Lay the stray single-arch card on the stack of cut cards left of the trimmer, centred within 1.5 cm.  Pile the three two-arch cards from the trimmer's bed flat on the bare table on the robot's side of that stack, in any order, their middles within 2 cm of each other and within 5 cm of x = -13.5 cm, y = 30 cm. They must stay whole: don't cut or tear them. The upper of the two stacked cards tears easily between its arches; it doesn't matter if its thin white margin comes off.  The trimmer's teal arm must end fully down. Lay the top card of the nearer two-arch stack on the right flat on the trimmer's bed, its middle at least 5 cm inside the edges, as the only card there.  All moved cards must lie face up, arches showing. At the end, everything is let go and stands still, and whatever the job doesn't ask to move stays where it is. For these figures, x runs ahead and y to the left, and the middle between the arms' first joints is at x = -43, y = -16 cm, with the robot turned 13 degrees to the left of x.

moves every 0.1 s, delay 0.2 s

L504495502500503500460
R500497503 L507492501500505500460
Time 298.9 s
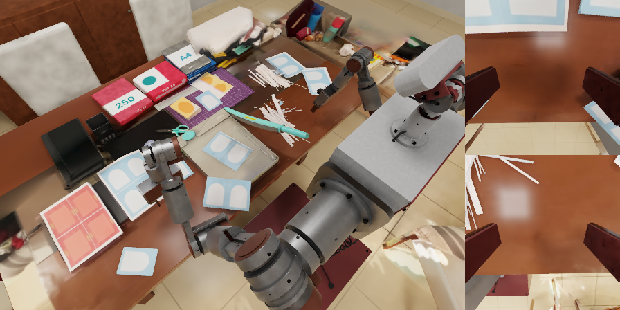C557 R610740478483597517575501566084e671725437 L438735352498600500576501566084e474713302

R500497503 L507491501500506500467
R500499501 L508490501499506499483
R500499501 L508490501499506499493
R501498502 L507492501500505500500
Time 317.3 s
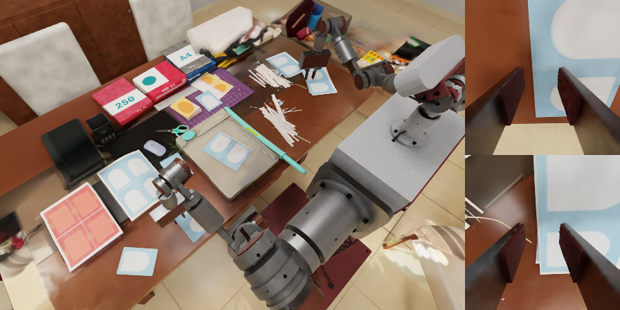C557 R612750544501600499599499515033e648694476 L449750340500600502578499562032e505721309

L531484616510538501500e483480533
L548481619509542502500e482475538
L562481609507541502500e484472538
L571484595504540502500e485468539
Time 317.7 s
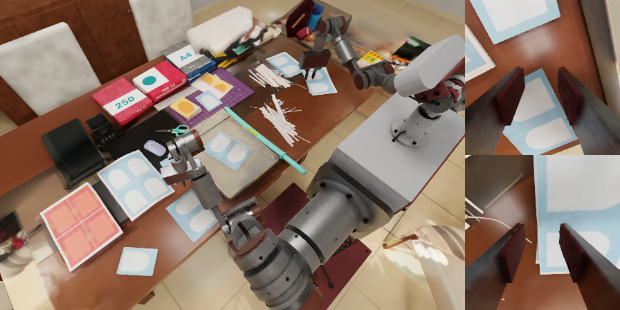C557 R612750544501600499599499515033e648694476 L461744386503599514599496512032e499714321

L571490574502537503500e487467536
L565495555500531503500e490469531
L552500537498524502500e492472526
L536502522498517502500e495479518
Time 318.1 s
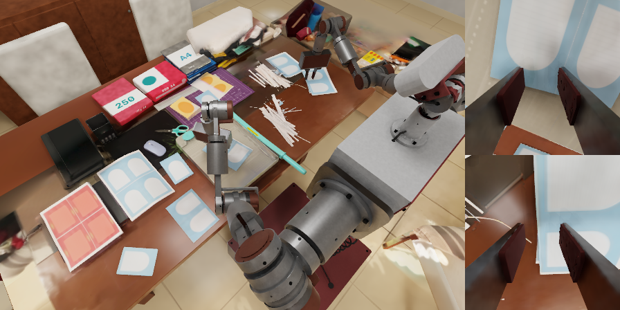C557 R612750544501600499599499515033e648694476 L490741419508599514591499458032e493702335

L520501511499510502500e498489510
L507499504500504501500e499496503
hold
hold
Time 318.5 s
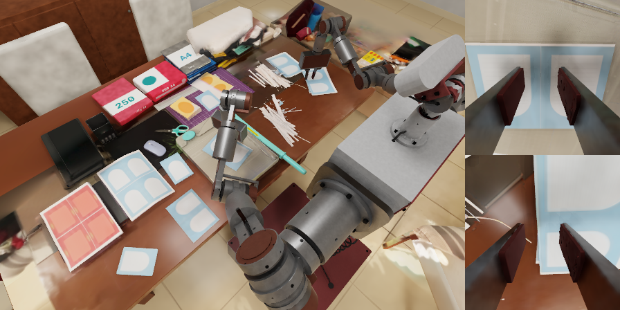C557 R612750544501600499599499515033e648694476 L501741426508599511582500443032e492694342

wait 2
L508504509500501500500e497493505
L523513526500502500500e491476516
L525520534e487463523
L512517525500499501500e489469518
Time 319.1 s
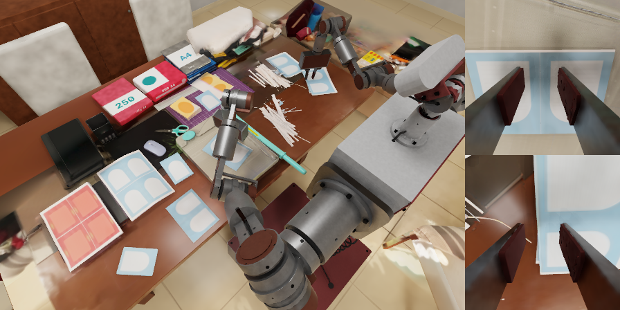C557 R612750544501600499599499515033e648694476 L505744431508599511582499442032e490691344

L502506510e495487507
L500500502
hold
hold
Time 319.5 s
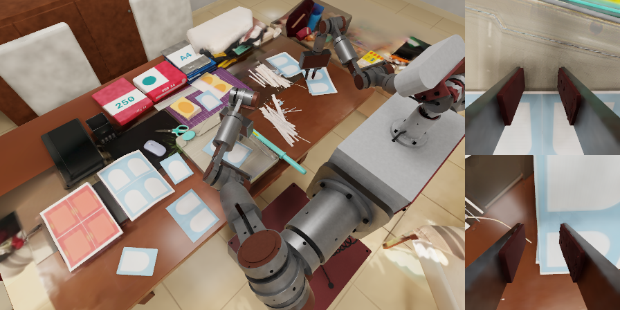C557 R612750544501600499599499515033e648694476 L508749437507599511582500443032e488682349

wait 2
L501505501
L503510501
L500506497
L496501493
L493500491
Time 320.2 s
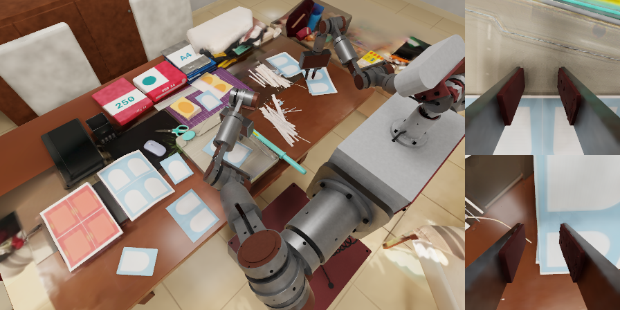C557 R612750544501600499599499515033e648694476 L509750438508599511582500443032e487683349

L492500489
L491501488
L493501491
L494500491e497510491
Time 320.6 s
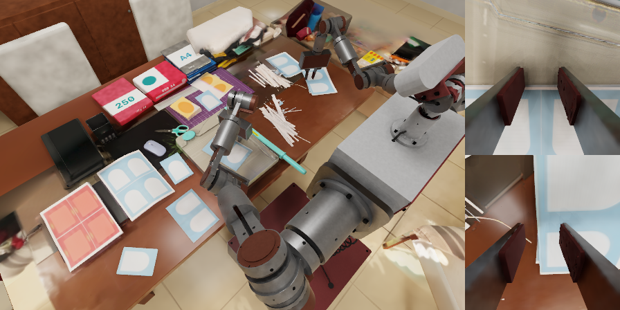C557 R612750544501600499599499515033e648694476 L506749434507599512582501443032e485685346

L493501489e496512489
L492501488
L494500491
L493501491
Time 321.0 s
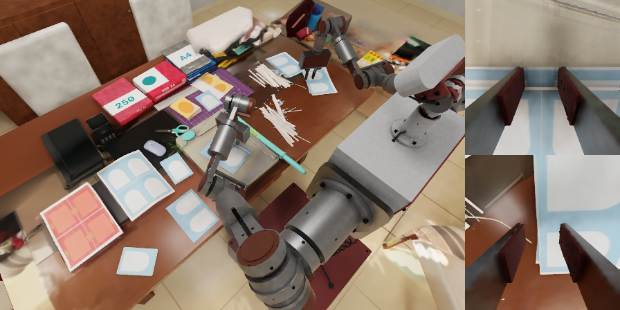C557 R612750544501600499599499515033e648694476 L503749429508599512582501443032e482689342

L492501489
L491500488
L493501490
L494500491
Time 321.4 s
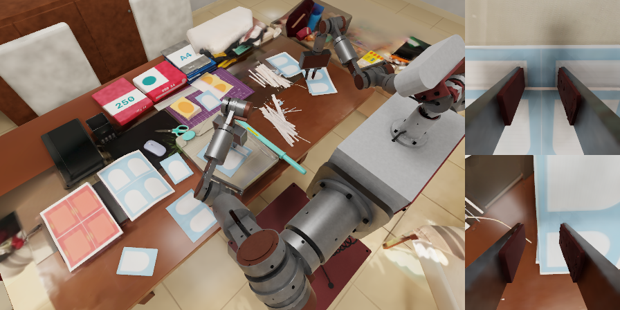C557 R612750544501600499599499515033e648694476 L500749425507599512582501442032e479691338

L492500489
L491501488e497510489
L493501491e500509491
L494501491
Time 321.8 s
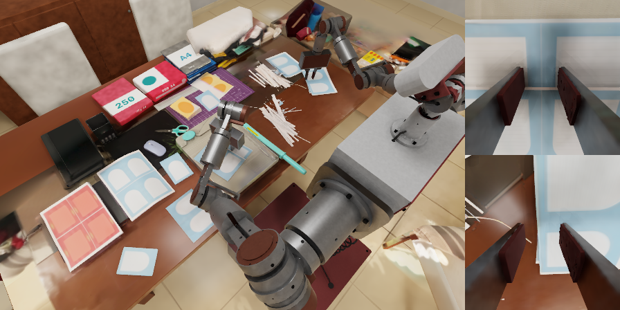C557 R612750544501600499599499515033e648694476 L497749421508599512582501443032e477693334

L493500489
L492500488
L493501490
L493500491
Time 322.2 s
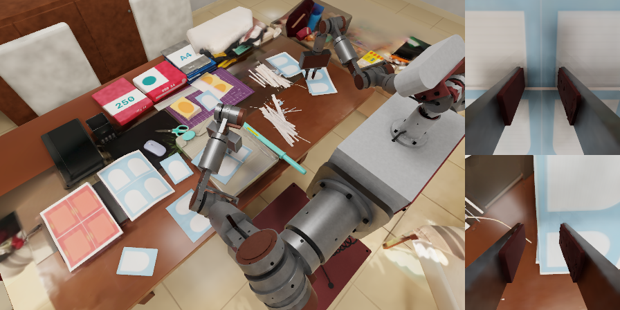C557 R612750544501600499599499515033e648694476 L494749417507599512582501443032e475696331

L492500489
L491501488e498508489
L493501491e500508491
L499495497
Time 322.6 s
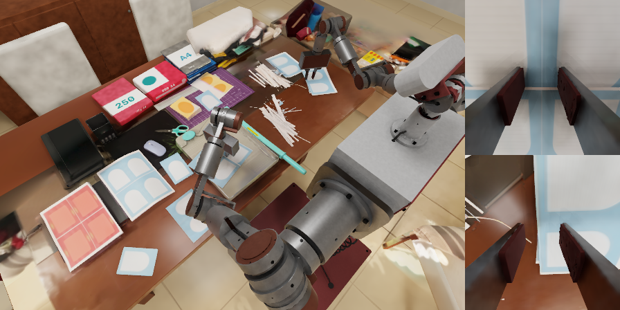C557 R612750544501600499599499515033e648694476 L491749413508599512582501443032e473697327

L502489501
L501492502
L499491501501498498500
L500488499500497497500
